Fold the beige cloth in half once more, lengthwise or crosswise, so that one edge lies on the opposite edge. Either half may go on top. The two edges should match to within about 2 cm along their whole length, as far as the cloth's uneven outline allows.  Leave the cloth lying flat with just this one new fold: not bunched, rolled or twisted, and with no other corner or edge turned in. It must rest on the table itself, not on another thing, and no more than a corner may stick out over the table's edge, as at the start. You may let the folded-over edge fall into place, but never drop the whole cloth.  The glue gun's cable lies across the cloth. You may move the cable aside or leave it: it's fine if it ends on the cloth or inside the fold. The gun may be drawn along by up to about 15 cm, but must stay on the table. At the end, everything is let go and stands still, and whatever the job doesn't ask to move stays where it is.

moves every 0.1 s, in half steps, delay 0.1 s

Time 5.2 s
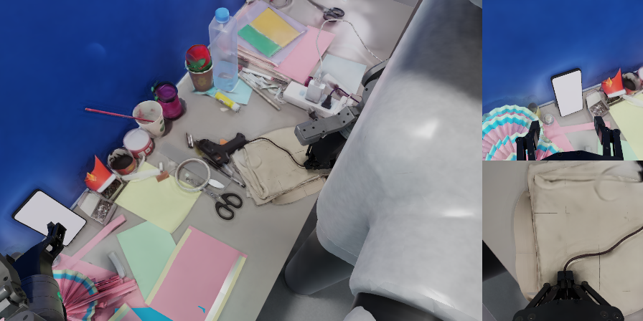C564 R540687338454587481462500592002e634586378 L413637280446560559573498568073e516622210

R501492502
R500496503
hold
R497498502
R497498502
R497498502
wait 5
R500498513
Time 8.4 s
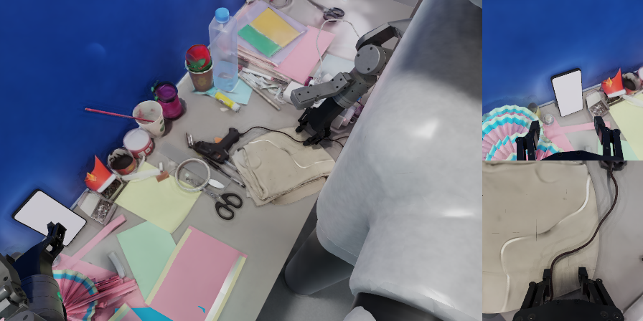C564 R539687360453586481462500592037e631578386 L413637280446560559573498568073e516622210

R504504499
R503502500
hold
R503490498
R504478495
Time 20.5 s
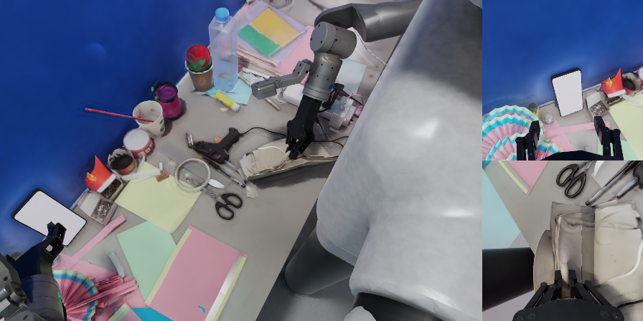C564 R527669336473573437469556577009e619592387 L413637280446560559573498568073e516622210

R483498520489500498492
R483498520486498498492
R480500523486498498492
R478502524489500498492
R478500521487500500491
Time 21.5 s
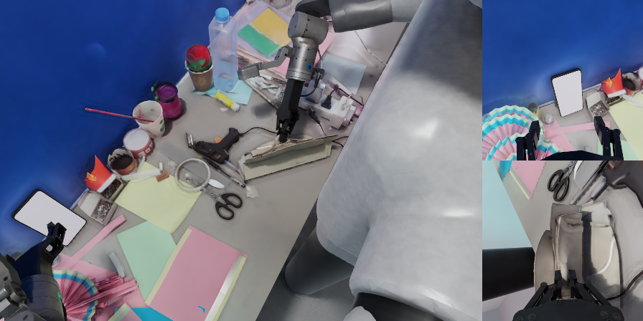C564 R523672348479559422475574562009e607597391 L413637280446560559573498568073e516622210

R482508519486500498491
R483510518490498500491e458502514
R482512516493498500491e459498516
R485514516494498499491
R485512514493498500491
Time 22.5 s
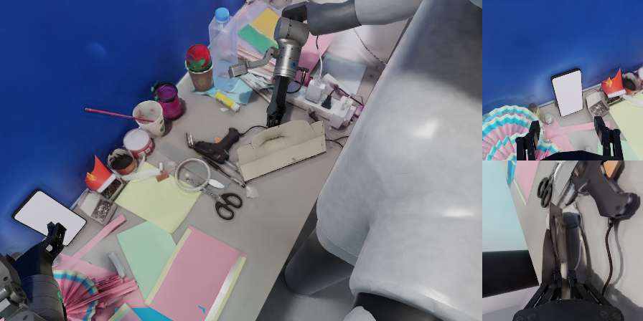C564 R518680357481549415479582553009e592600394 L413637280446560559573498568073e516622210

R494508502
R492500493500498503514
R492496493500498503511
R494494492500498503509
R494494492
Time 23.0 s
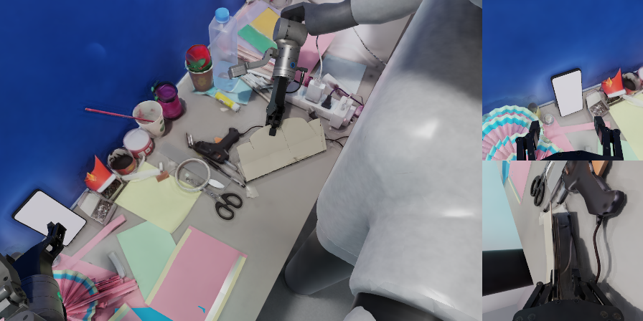C564 R518682359481550416480582553019e590600394 L413637280446560559573498568073e516622210

R495494494
R495494494
R496496495
R497486502
R499476508
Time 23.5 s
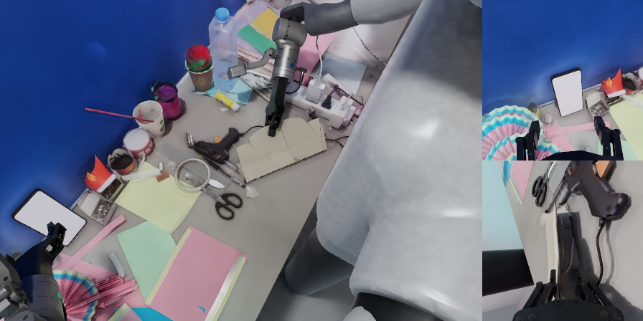C564 R518681358482550415478582553019e590599394 L413637280446560559573498568073e516622210

R501472514e503472520
R501472514e501470522
R502480513
R500490507
hold
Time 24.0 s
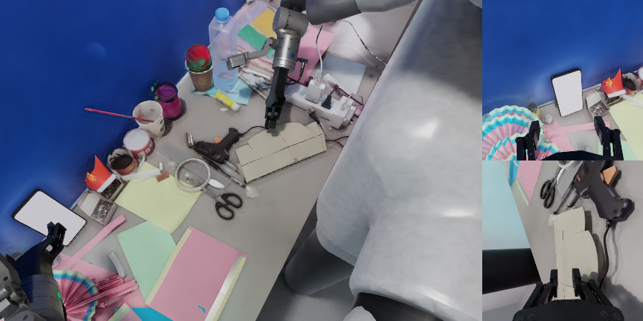C564 R517675360481550415478582553019e591595398 L413637280446560559573498568073e516622210

hold
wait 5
R504498502501500502500e507496502
R509496508508502504500e519486506
R516492518516502508500e538472511
R522482523521502512500e552456513
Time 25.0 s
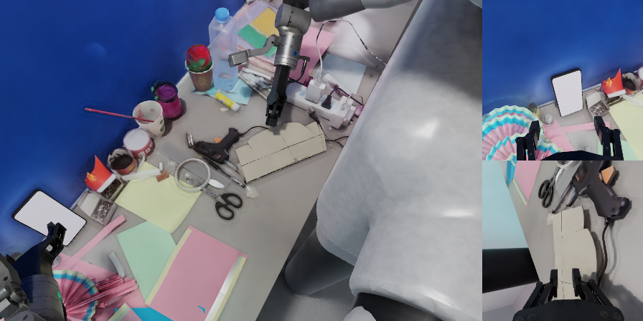C564 R518675362480553418477579557019e594592399 L413637280446560559573498568073e516622210

R524472525524502512500e561442515
R528464521528502511500e562430513
R528456514530500513500e563420511
R531450504530498513500e558414507
R528450494528498511500e550412503
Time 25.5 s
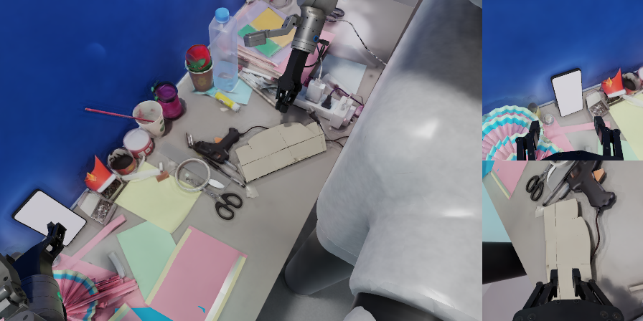C564 R524666368471569434470559575019e608576402 L413637280446560559573498568073e516622210

R526452485523496508500e537416500
R524458482519496506500e526428498
R518468484515498504500e518444497
R512480486508498501500e510468497
R504492492e504488499
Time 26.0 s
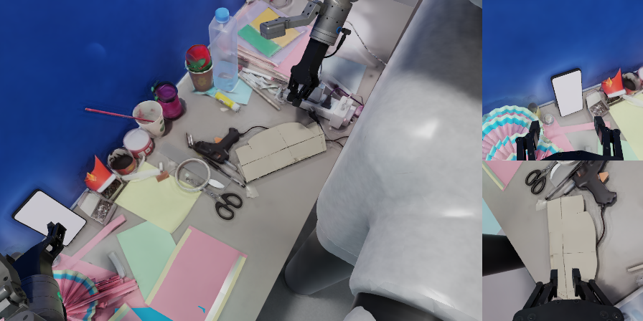C564 R529656365468578446466543583019e616558402 L413637280446560559573498568073e516622210

hold
hold
hold
hold
hold
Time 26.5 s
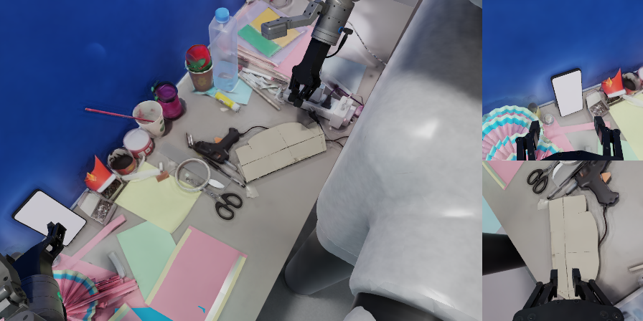C564 R530656364468579447465542584019e616557402 L413637280446560559573498568073e516622210

hold
hold
hold
hold
hold
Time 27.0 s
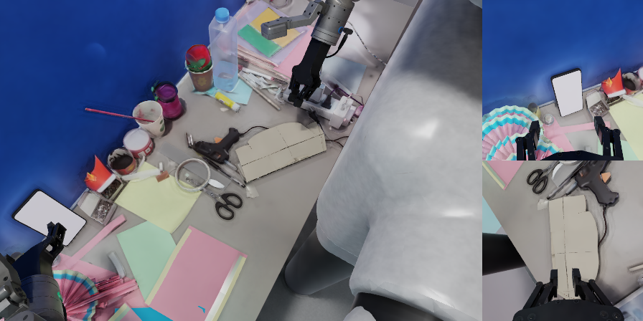C564 R530656364468579447465542584019e616557402 L413637280446560559573498568073e516622210

hold
hold
hold
hold
hold
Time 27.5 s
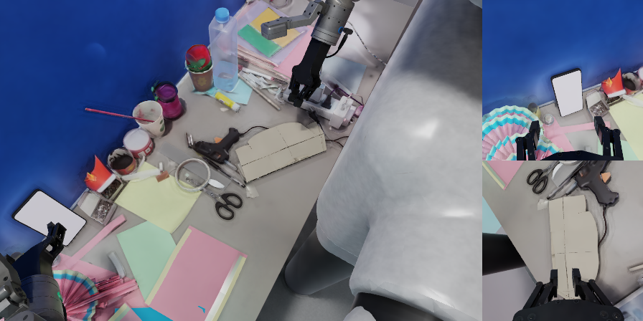C564 R530656364468579447465542584019e616557402 L413637280446560559573498568073e516622210

done
